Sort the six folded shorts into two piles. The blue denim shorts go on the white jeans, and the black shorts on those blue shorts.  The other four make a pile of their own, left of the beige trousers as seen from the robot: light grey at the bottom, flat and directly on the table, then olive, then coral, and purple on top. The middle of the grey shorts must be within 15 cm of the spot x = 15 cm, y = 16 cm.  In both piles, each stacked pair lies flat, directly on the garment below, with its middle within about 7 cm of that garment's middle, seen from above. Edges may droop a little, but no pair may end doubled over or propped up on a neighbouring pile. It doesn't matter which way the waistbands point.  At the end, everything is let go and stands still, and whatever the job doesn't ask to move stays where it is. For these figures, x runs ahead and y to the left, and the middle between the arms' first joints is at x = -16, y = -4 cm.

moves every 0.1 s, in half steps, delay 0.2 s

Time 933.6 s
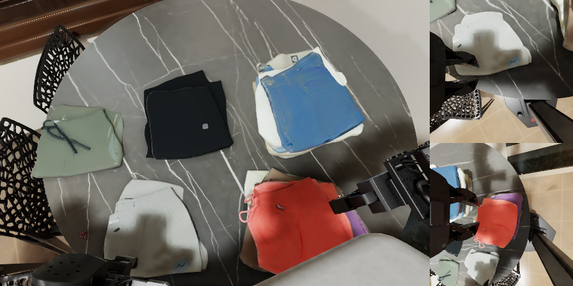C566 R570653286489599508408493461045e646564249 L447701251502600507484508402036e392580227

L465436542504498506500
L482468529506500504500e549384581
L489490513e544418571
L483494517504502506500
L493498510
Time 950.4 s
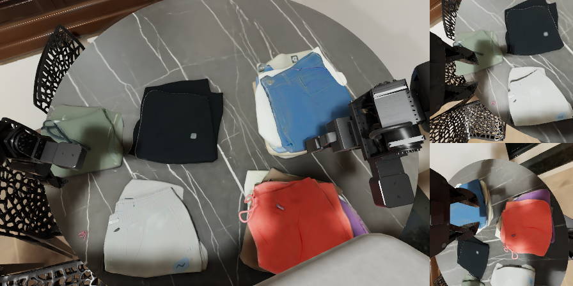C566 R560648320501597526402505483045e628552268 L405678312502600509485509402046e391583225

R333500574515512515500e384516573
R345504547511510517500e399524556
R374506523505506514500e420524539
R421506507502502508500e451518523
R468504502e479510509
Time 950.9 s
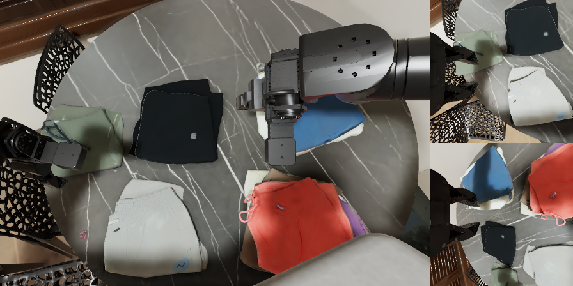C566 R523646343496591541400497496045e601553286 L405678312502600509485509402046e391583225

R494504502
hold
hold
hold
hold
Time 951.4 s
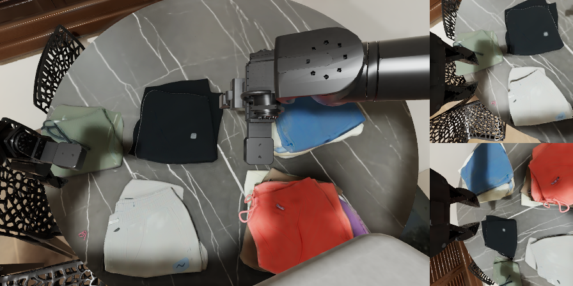C566 R516647343494591541400494497045e595556289 L405678312502600509485509402046e391583225

R496510508e496510506
R484536527502502502500e481534517
R471576546504506502500e462568528
R463616556504508502500e446600533
R457646552504508502500e438626528
R460664538504508502500e437638516
R465668516502508502500e438640500
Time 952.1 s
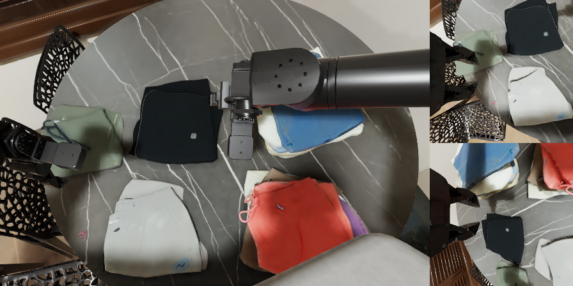C566 R509662354494589546400493500045e587570293 L405678312502600509485509402046e391583225

R474656498500508500500e445626489
R483626489498506500500e457602481
R489582487e473564484
R496534494e488526493
R498506500
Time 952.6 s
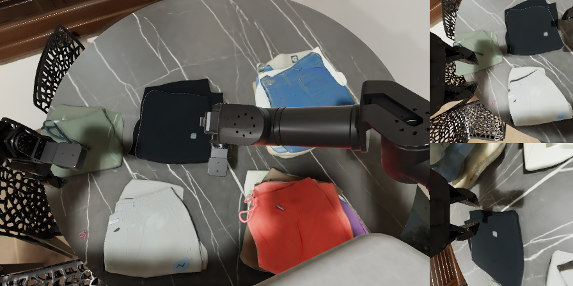C566 R503697358496587548400493506045e574598293 L405678312502600509485509402046e391583225

hold
hold
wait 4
R488504495502502506500e500506498
R467508490503502518500e504516496
R461514482503502520500e506520494
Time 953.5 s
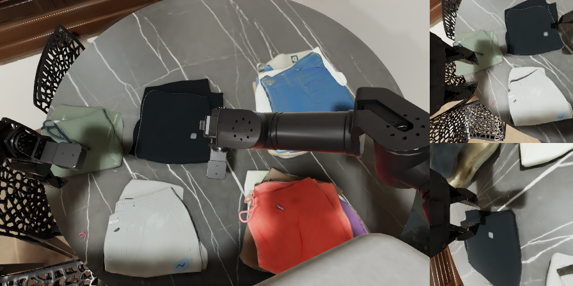C566 R502699358496587548401492506045e573601292 L405678312502600509485509402046e391583225

R483512487501502510500e504514496
R498506494
R504502498
R504502500
hold
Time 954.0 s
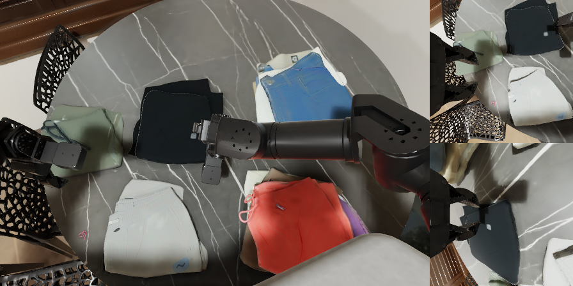C566 R496701356488586550402482507045e574603292 L405678312502600509485509402046e391583225

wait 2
R506502500498500498500
R508500500498500496500
R510498503500500494500
R508496504
R508496504500500496500
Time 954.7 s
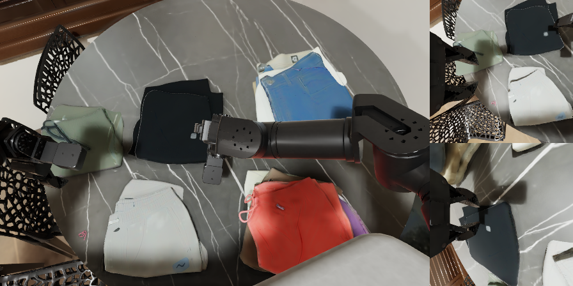C566 R497701356489586549402483507045e574603292 L405678312502600509485509402046e391583225

R510494505498500494500
R510494505e504506498
R508494504500498496500e506510498
R506500500
R506500502498500498500
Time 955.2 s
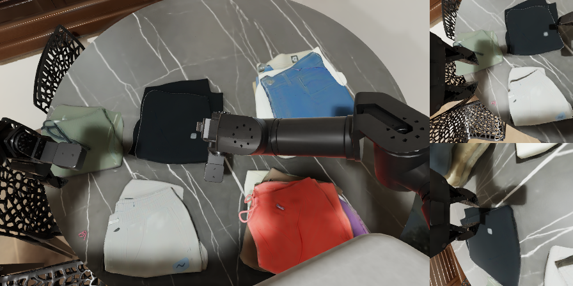C566 R500700357492587549401488507045e574603292 L405678312502600509485509402046e391583225

R508498502498500496500
R510496505500502494500
R506494504
R506498502500500496500
R510498503
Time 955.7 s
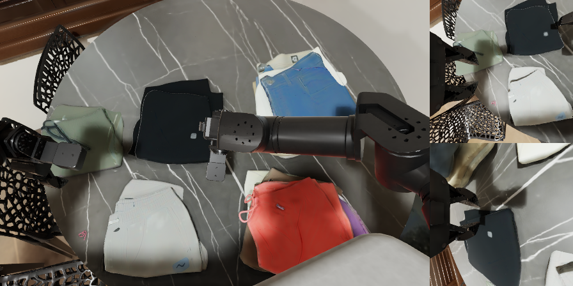C566 R502701357495587548401491507045e575603292 L405678312502600509485509402046e391583225

R508498504500500496500e502510496
R504502502e502514496
R500508500
R500510498
R498508500
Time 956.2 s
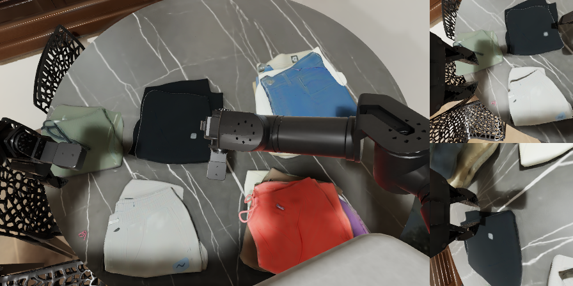C566 R503701358497587549400493507045e575604291 L405678312502600509485509402046e391583225

R496510498
R500510498
R500510498
R498510498
R498510498e498516494
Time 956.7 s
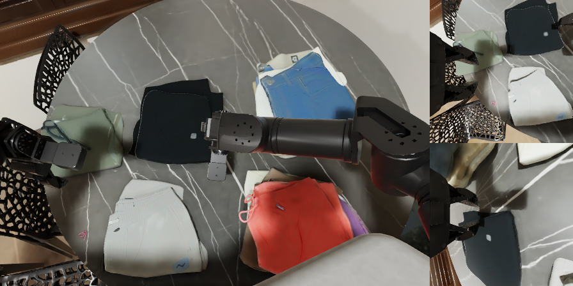C566 R503703358497587549401493507045e574606291 L405678312502600509485509402046e391583225

R498510498e500518494
R500512498
R502510500
R498510498
R500500500
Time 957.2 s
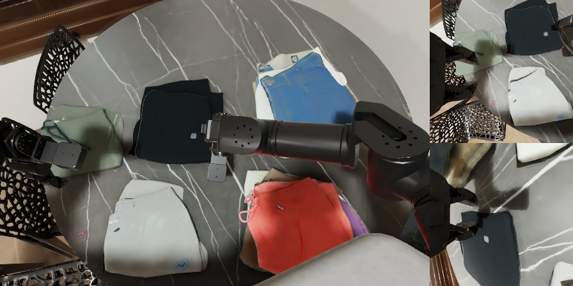C566 R504705358498587549401493507045e574608290 L405678312502600509485509402046e391583225

R500500500
hold
hold
hold
R500498500500500500460
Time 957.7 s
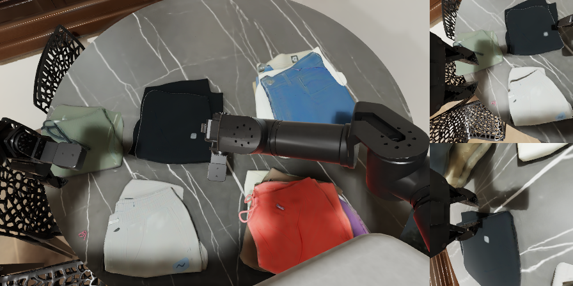C566 R503705358497587549401493507045e574608290 L405678312502600509485509402046e391583225

R500494500500500500460
R502496498500500500463
R498498498500500500481
R492498498500498500490
R492498498500498500490
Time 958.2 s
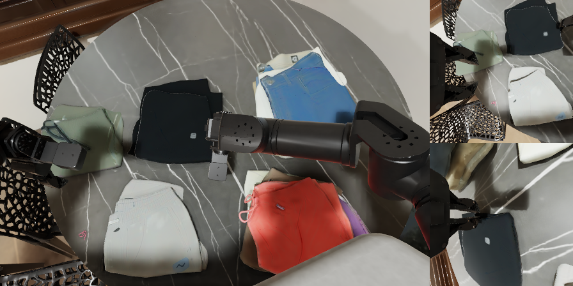C566 R504705358498587549401493508010e574608290 L405678312502600509485509402046e391583225

R492500498500498502490
R492500498
R492498498
R494498498
R500500500500500500490
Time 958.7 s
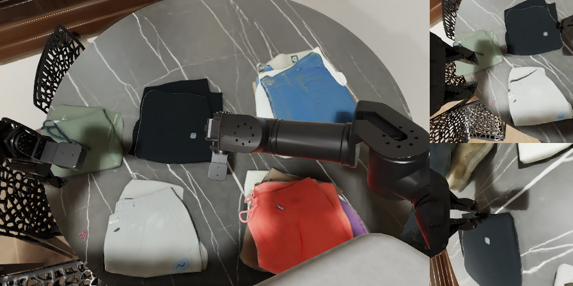C566 R504705358498587549401494508010e574608290 L405678312502600509485509402046e391583225

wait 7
R502484506e502494502
R505444518496506496490e501476510
R510388531492510494490e503450516
R514334543494510494490e507430520
R519296547496510492490e511416521
R520280541498506492491e509412517
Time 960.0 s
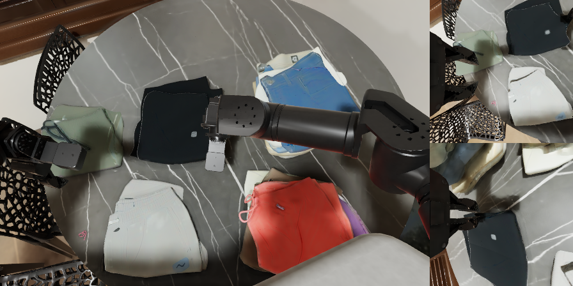C566 R505691360503590544401498511010e574602292 L405678312502600509485509402046e391583225

R518286529500502496491e511418513
R519320521504500498491e514434507
R513382513e508456502
R504446506e502480500
R504484504
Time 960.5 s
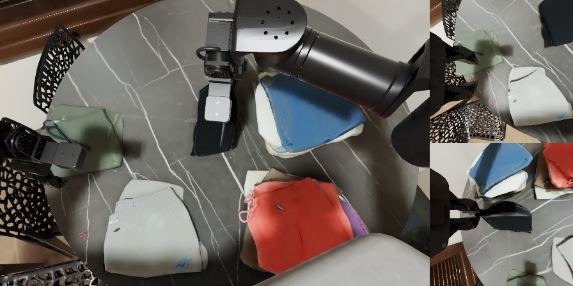C566 R510648365510591541401505512009e576585295 L405678312502600509485509402046e391583225

R506494504
R506494504
R504494504
R504494504
R502496504
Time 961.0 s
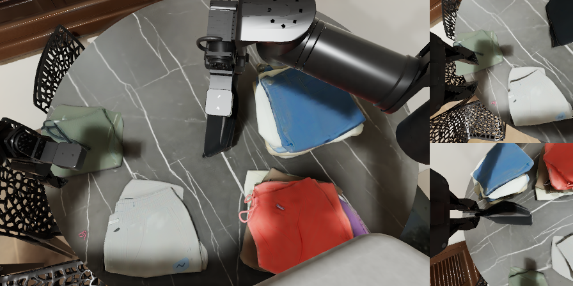C566 R510642365509590542401505512009e577583295 L405678312502600509485509402046e391583225

R502496504
hold
hold
hold
hold
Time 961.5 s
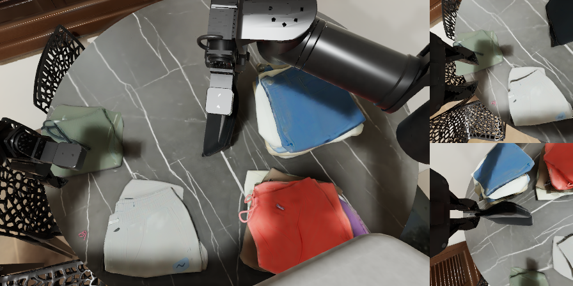C566 R510642366509590542401505513009e577582295 L405678312502600509485509402046e391583225

R512482505498500496491e498484500
R541434516496500492491e498448500
R572368530497502490491e502404494
R592306537500506492491e507372484
R592276531506506498491e510366473
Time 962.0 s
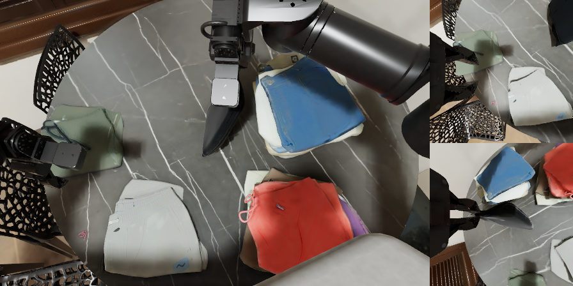C566 R515634367512591539401509511010e577576295 L405678312502600509485509402046e391583225

R575292516508504504491e510384467
R552356507508502504491e508424472
R526438504e505468488
R508490500
R502504498
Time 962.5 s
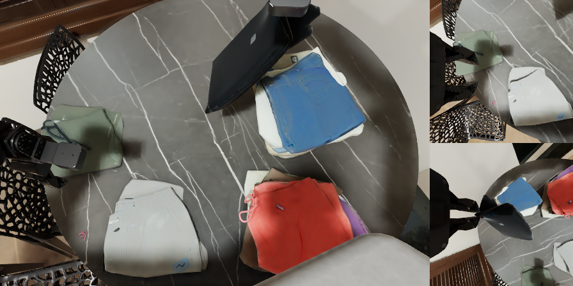C566 R532591371513590542401508513010e578551289 L405678312502600509485509402046e391583225

R500504498
R500504498
hold
hold
hold
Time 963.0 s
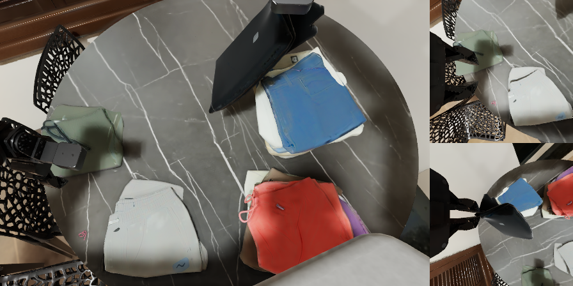C566 R532590371513590542401508513009e579550289 L405678312502600509485509402046e391583225

R510506501e508502500
R532514502498496502491e532506502
R564524504496490504491e564512500
R594538498496484506491e594520496
R611550486493482510491e617526487
R622560467491480510491e626534475
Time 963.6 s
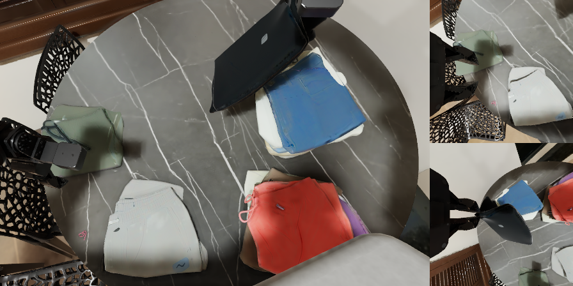C566 R541593371509590542401507508009e588552288 L405678312502600509485509402046e391583225

R625562451491480510491e626536463
R618562437489480509491e619538451
R606558428489482509491e605538446
R588552429492484508491e589534445
R566540440494488506491e567526454
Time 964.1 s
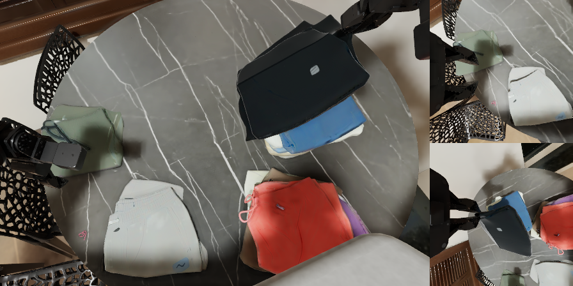C566 R571608360495594535401498490010e617560281 L405678312502600509485509402047e391583225

R534524460496494504491e538516470
R511512483e517508487
R500504496
hold
hold
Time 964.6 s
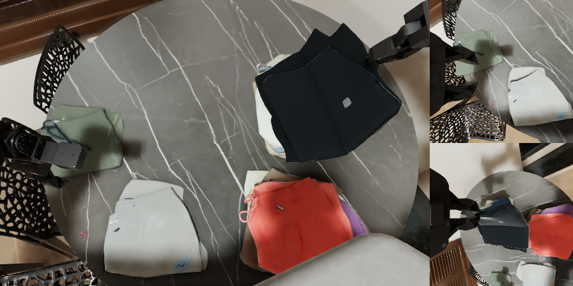C566 R582615349489595531402494483010e630565272 L405678312502600509485509402047e391583225

hold
R502504500e502502498
R508518506500502502491e504502496
R519536513502508502491e510504493
R533552522502512500491e515506487
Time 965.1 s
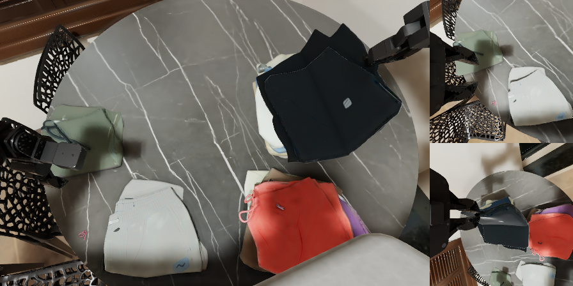C566 R582616350489595530402494483010e630565272 L405678312502600509485509402047e391583225

R541560526504512498491e515508485
R548570531506512498491e517508483
R556576531508510500491e521510479
R560576532510506501491e523512477
R560574530512504501491e521512477
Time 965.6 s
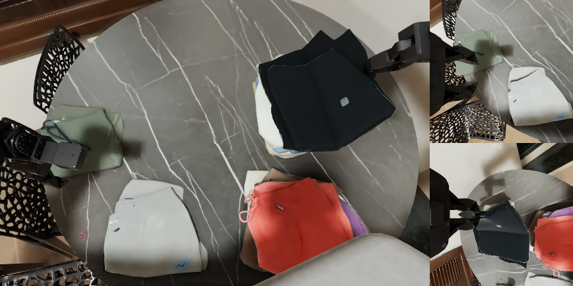C566 R592631356491593535401494491009e633567269 L405678312502600509485509402047e391583225

R555568523512498501491e521512477
R551560517510494499491e519512479
R545554511510494499491e517510481
R536546504508492498491e515508481
R530534498504492498491e511506487
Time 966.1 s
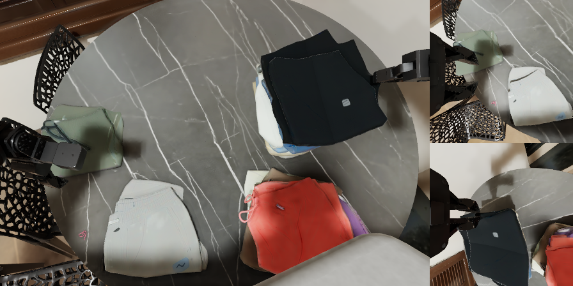C566 R604647362490589543401494490009e638570264 L405678312502600509485509402047e391583225

R516520497e506504492
R506508498e502502496
hold
hold
hold
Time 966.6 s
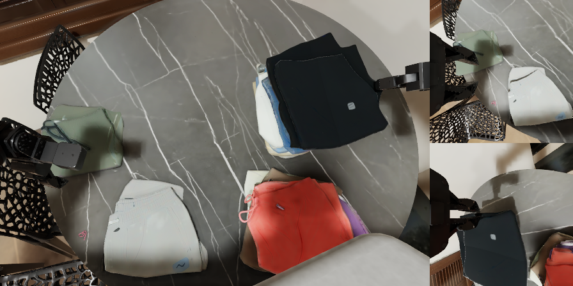C566 R609653363488588547401494485009e640571261 L405678312502600509485509402047e391583225

hold
R498514500
R496526500
R492532498
R492520496
R492506496500498502519
R492498496500498502519
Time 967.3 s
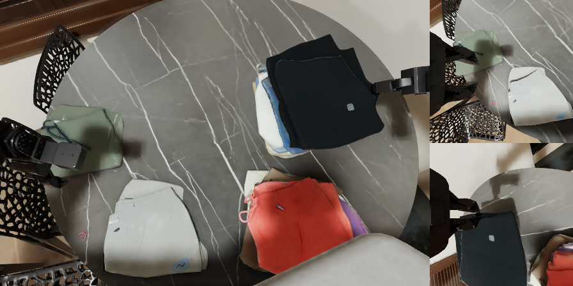C566 R610657363489588547401495486009e640572262 L405678312502600509485509402047e391583225

R494492498500500500534
R498488500500500500525
R508450500500500500516
R518414503500500500506
R521390513
